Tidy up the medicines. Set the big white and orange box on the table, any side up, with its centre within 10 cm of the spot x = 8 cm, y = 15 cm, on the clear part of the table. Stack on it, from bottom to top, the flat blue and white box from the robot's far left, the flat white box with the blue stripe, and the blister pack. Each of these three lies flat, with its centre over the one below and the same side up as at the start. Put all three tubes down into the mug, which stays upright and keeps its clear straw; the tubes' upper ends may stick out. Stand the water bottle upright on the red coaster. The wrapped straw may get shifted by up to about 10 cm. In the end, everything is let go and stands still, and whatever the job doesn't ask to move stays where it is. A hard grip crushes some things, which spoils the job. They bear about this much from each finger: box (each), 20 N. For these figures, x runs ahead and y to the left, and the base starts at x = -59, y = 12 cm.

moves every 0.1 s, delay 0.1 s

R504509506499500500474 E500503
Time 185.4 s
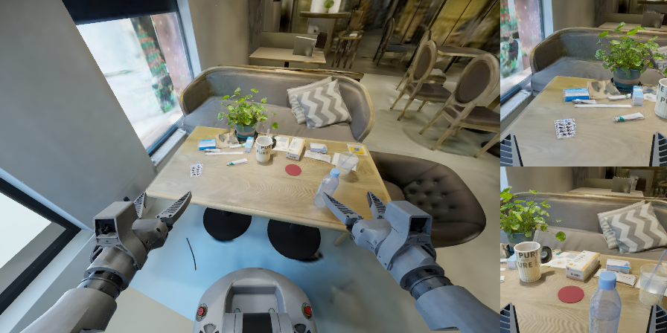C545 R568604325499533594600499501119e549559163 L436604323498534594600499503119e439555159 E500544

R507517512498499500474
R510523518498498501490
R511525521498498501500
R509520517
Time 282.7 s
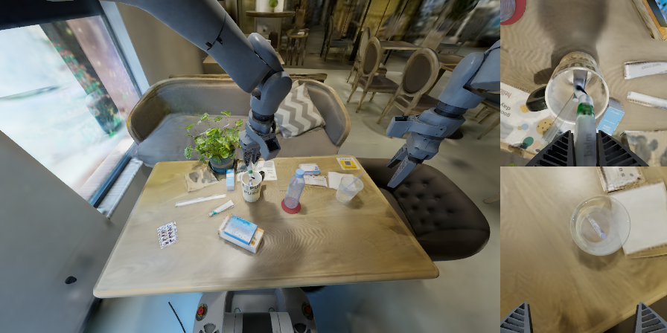C545 R627616352499600501549499587095e629511270 L502616369486596526411500454020e463479302 E500545

L504496502502503501500
L503497502
L502497502
L502497502
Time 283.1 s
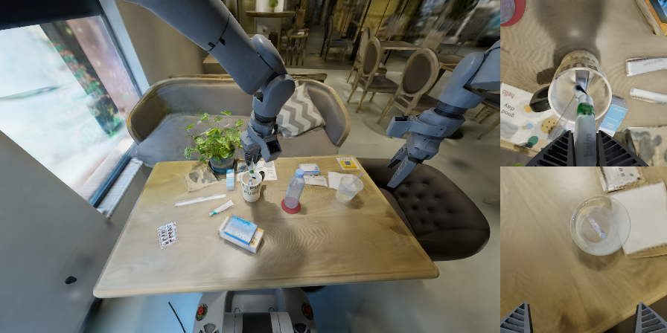C545 R627616352499600501549499587095e629511270 L503615369486595528410499457020e464478301 E500545

L502497502
L502497503
L502498502
hold
hold
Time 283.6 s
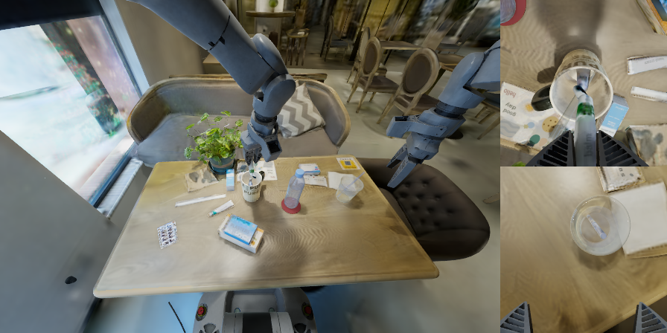C545 R627616352499600501549499587095e629511270 L503615369486595529409500458020e464479301 E500545

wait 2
L501515501
L501530501
L498527497
L498529495
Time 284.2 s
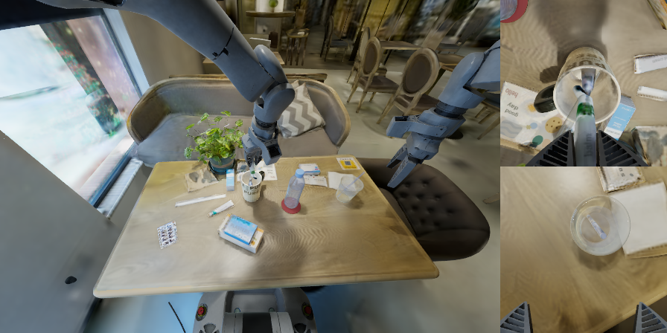C545 R627616352499600501549499587095e629511270 L504619371487594531409501459020e466482303 E500545

L498535498
L498538496
L499533495
L498528495e499520509
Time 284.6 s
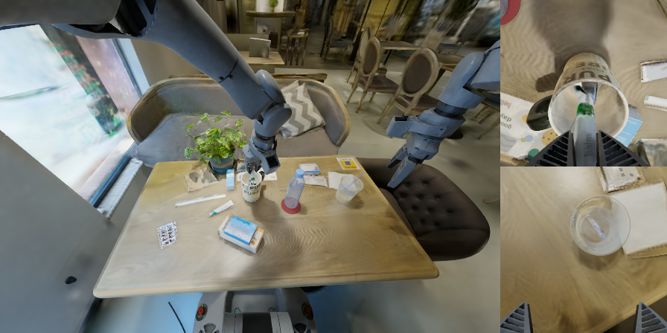C545 R627616352499600501549499587095e629511270 L504629371487594531409501459020e468487305 E500545

L497524495e498518508
L497521494
L498515496
L498513497
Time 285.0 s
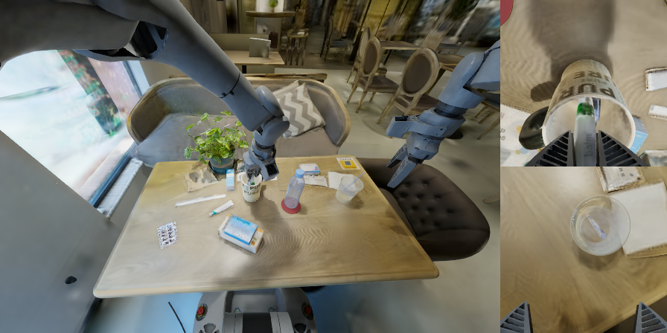C545 R627616352499600501549499587095e629511270 L504637371487594530409500459020e468493308 E500545

L498513497
L497512496
L497511496
L497511497
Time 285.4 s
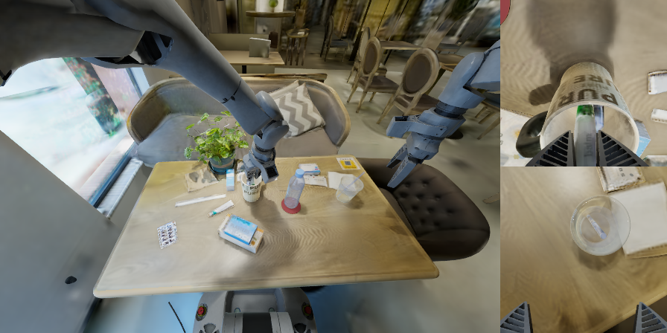C545 R627616352499600501549499587095e629511270 L504640371487594530409500459020e469496309 E500545

L498511497
L498511497
L497509496
L497507496
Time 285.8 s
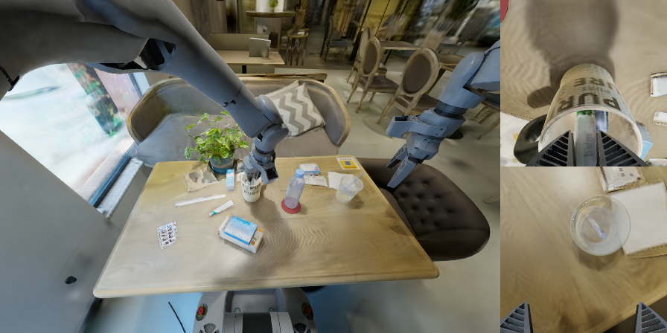C545 R627616352499600501549499587095e629511270 L504642371487594530409500458020e469497309 E500545

L497506496
L497506496
L497506496
L498505496
L499503497
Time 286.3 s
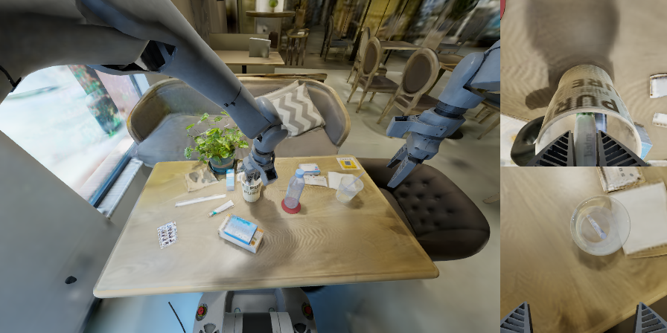C545 R627616352499600501549499587095e629511270 L504643371486594530409500458020e469498309 E500545

L499502498
hold
hold
hold
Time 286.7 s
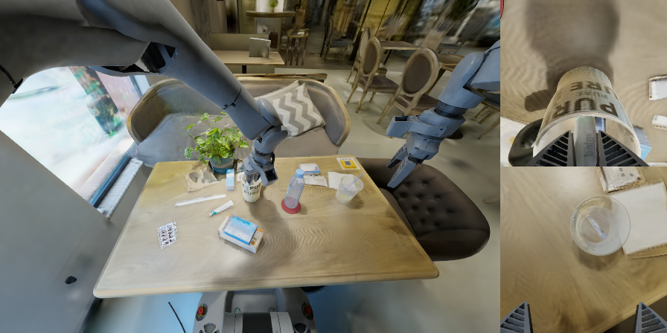C545 R627616352499600501549499587095e629511270 L504643370486595530409500458020e469498309 E500545

hold
L499500500501500500514
L500500500501500500511
L501499500500500500505
hold
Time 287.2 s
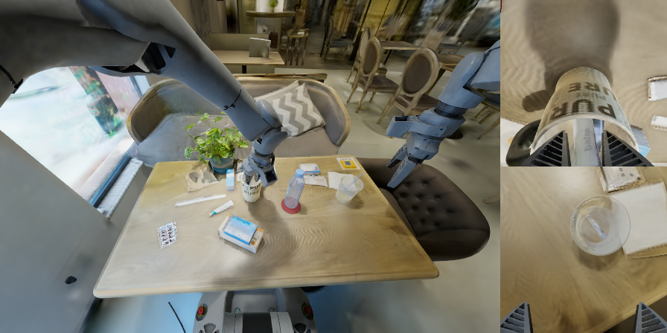C545 R627616352499600501549499587095e629511270 L503644370486594530409500458030e469498309 E500545

hold
hold
hold
hold
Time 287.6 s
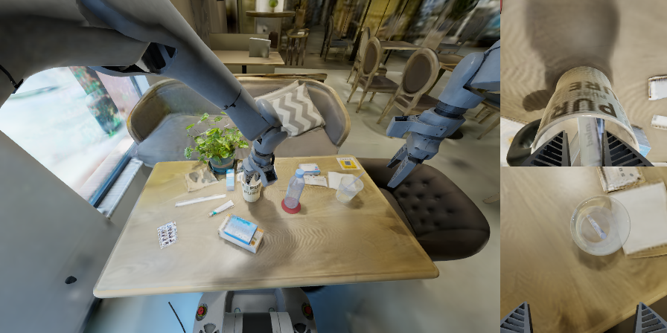C545 R627616352499600501549499587095e629511270 L504644370486594530409500458030e469498309 E500545

L501486498
L501472496
L499467497497494498500
L497469497493488496500
